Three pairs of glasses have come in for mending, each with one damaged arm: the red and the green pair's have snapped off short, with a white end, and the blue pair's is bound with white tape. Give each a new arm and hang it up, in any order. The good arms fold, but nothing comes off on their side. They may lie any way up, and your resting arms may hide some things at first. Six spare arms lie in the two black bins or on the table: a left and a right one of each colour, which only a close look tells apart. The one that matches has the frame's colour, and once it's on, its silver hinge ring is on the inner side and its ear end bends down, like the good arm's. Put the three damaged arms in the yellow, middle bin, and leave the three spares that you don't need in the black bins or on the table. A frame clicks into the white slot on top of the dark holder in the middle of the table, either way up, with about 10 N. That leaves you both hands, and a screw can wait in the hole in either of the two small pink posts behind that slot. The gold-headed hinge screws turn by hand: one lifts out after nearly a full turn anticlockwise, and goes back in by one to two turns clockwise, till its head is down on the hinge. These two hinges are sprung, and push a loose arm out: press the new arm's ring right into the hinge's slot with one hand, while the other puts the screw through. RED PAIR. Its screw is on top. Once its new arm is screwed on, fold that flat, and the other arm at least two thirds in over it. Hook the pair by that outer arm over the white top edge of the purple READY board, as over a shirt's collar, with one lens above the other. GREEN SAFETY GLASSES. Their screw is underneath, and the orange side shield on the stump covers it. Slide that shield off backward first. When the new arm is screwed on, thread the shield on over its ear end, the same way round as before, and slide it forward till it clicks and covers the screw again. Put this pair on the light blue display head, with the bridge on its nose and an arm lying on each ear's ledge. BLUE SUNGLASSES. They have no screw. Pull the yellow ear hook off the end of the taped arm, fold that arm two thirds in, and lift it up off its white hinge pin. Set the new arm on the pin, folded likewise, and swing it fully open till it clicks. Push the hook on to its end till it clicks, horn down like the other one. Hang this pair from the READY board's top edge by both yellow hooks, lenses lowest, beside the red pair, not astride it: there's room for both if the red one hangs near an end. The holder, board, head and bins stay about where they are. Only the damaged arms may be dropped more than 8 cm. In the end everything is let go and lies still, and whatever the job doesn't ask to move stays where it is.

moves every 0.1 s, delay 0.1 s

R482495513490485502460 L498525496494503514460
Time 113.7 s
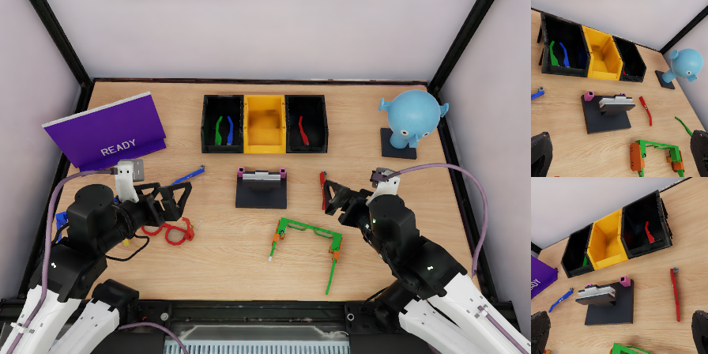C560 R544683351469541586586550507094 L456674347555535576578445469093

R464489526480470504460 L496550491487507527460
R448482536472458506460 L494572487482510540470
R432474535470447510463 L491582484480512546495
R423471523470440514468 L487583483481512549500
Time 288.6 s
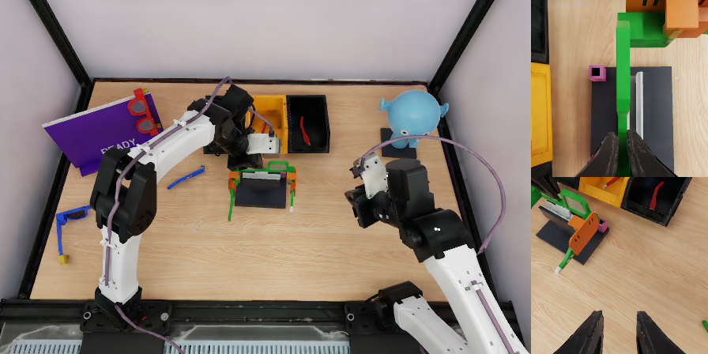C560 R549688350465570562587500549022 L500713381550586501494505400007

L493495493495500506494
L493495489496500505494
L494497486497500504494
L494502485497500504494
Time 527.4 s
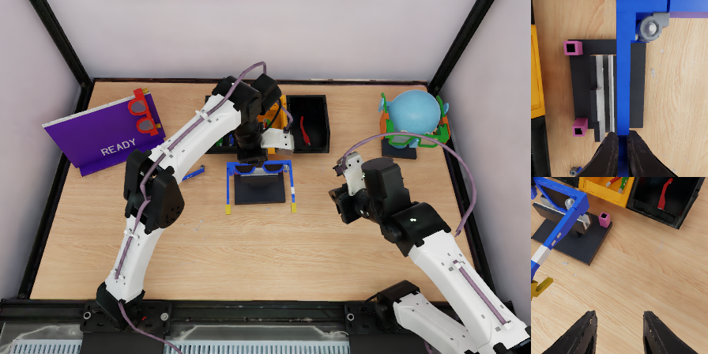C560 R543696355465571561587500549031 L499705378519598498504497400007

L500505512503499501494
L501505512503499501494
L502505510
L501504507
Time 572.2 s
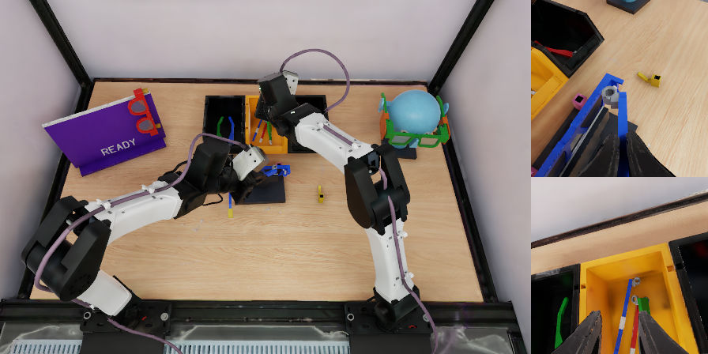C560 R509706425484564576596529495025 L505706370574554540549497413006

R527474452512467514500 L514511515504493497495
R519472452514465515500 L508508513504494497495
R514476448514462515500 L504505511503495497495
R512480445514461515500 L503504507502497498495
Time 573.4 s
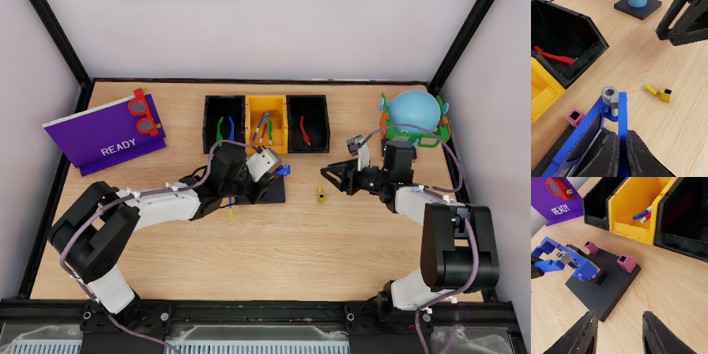C560 R540712378420539545560548565030 L511710374573550546554499416006

R488491488503490505500 L499504498
R490491490502492504500 L499503498
R491492492501493504500 L499502499
R493494494500495503500
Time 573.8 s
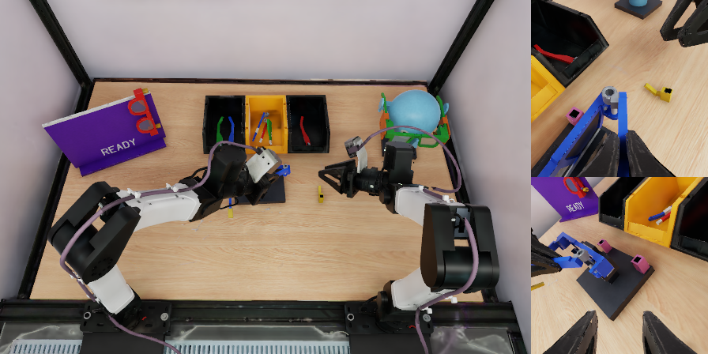C560 R538711376416536541554547570030 L510711374573551546554499416006

R496496496500497502500
R498498498
hold
hold
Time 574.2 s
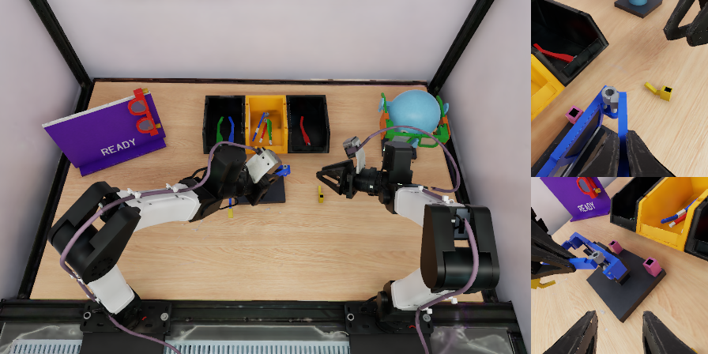C560 R536709375414533538550547573030 L510711374573551546554499416006

hold
R501502501
R501502501
R501501501
R501501501
R501501501
R501501502
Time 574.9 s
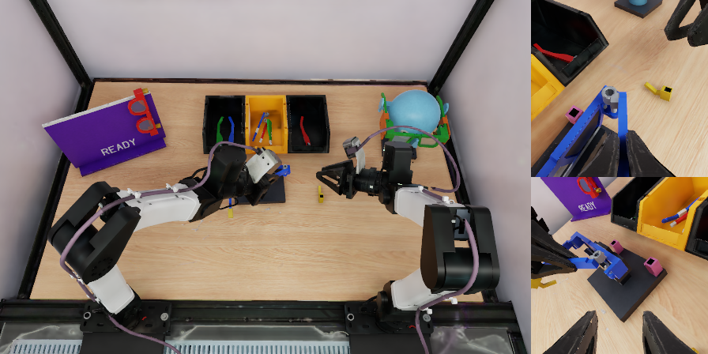C560 R536709375413533537550548572030 L510711374573551546554499416006

hold
hold
R501501502
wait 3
L500502500
L500504499501500499495
L500506498
L501506498
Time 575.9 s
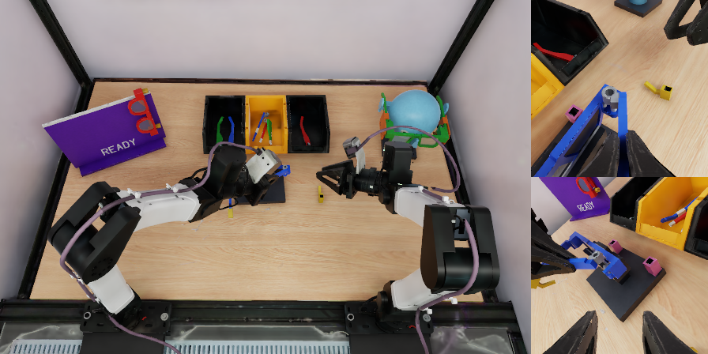C560 R536709375414534538550547572030 L510712373573551546554499416006

L503501501502500498495
L503499501502500498495
L503499501
L503499500
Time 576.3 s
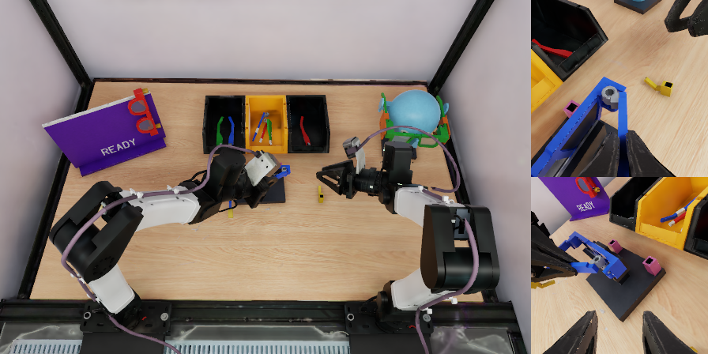C560 R536710375414534538550548572030 L510713373573551546554499416006

L503499500
L503499500
L502499500
hold
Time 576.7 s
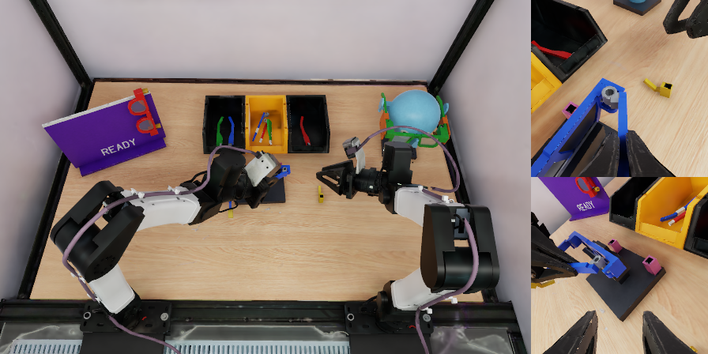C560 R536710375414534538550548572030 L510713373573550546554499416006

hold
hold
hold
hold
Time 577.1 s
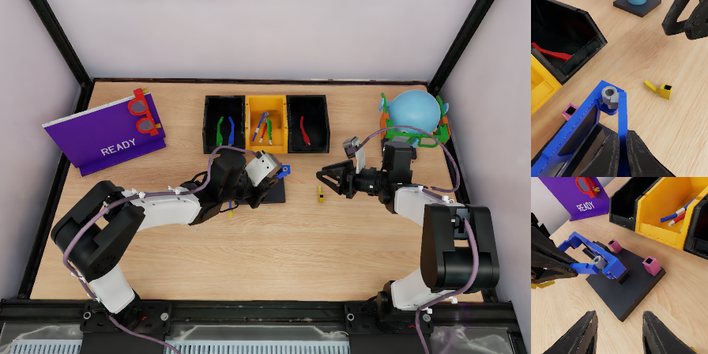C560 R536710375414534538550548572030 L511713373573549547554499416006

hold
L500501500
L500503500
L500506500
L500508500
L501509500
L500510501
L500509500
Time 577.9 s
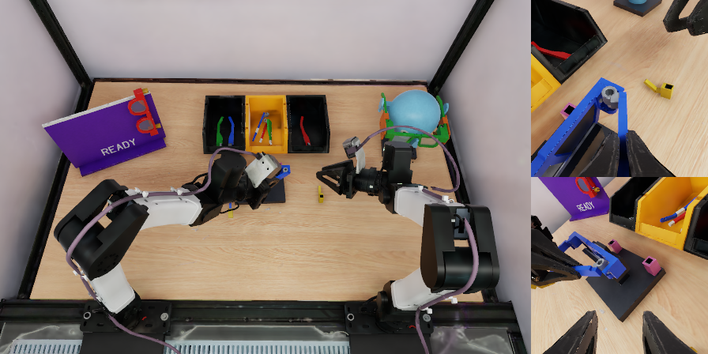C560 R536710375414534538550548572030 L511715373574549547554499416006

L500505500
L500502500
hold
hold
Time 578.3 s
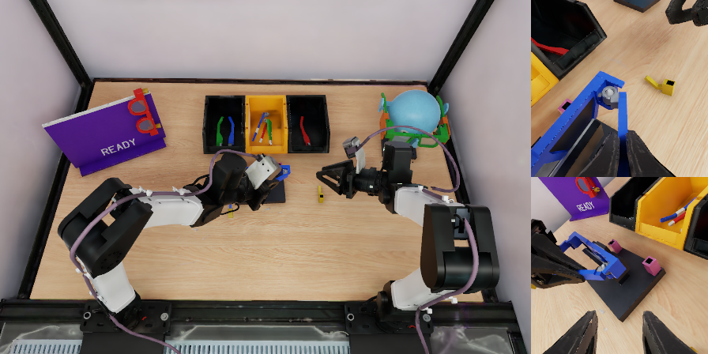C560 R536710375414534538550548572030 L511716373573549547554499416006

L499501500500501500514
L499502500500501500506
L501502499499493500500
L503502498499486500500
L505501497499480500500
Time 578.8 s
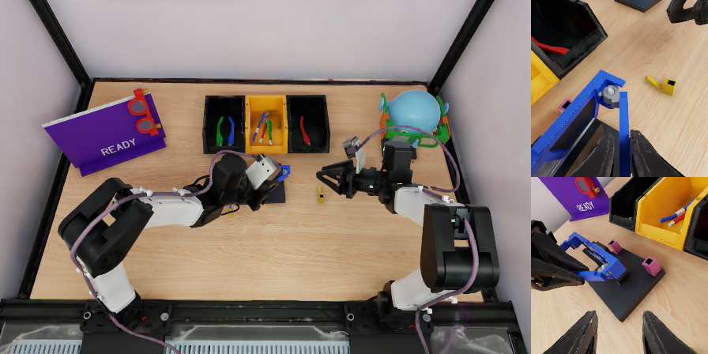C560 R536710375414534538550547572030 L511717373572549548556499417012

L504499499500476499500
L501498503500473499500
L501498503500472499500
L502498503499472499500
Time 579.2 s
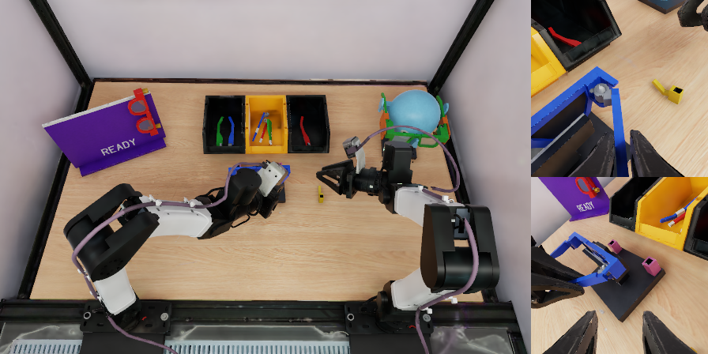C560 R536710375414534538550547572030 L513718371561550562571500430011

L504496504499472499500
L505494506499471499500
L504493507500471499500
L504492507500471499500
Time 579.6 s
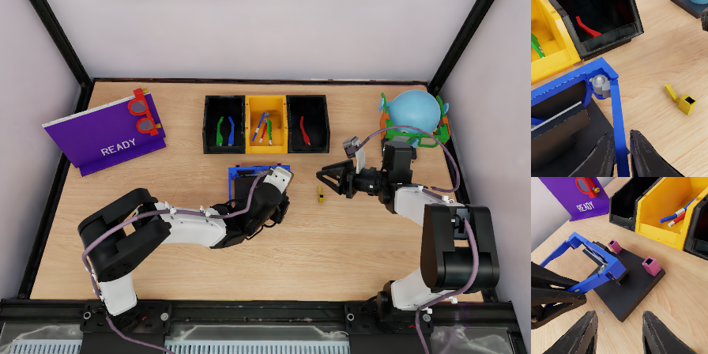C560 R536710375414534538550547572030 L515719370544550574586500449011

L503492507501471499500
L502491507501471499500
L502491507501471499500
L501490507501471500500
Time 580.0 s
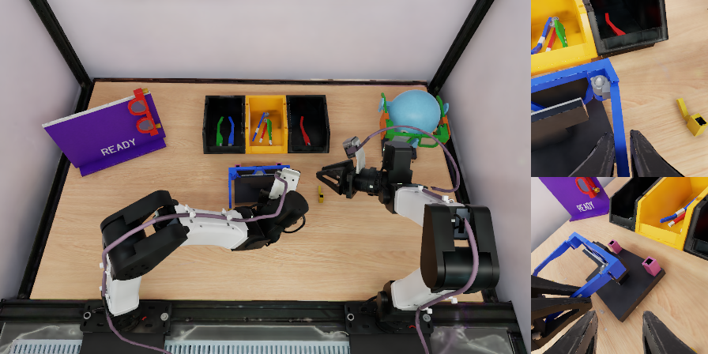C560 R536710375414534538550547572030 L518719370525550583596500472011

L501490507501471500500
L500490507501471500500
L499490507502472499500
L497490505502479499500
